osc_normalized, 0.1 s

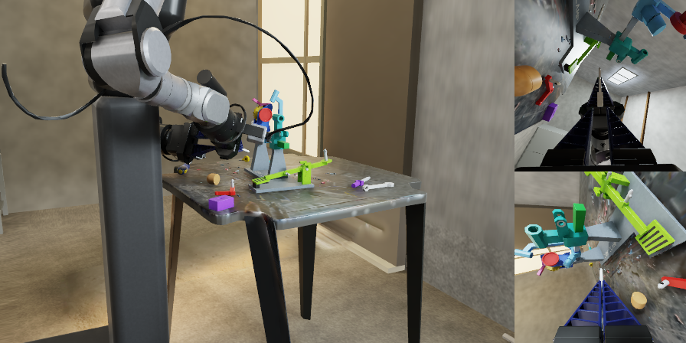R 242 -6 109, 64 61 -47, -36 -31 -88, 4. L 181 23 123, 67 -74 -1, 36 31 88, 25. Camera -218 -1180 325, 39 90 -22, 92 -40 0

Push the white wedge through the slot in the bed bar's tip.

[0.000, 0.000, 0.000, 0.000, 0.000, 0.000, 1.00, 0.015, -0.011, 0.000, 0.004, -0.002, -0.002, 0.54]
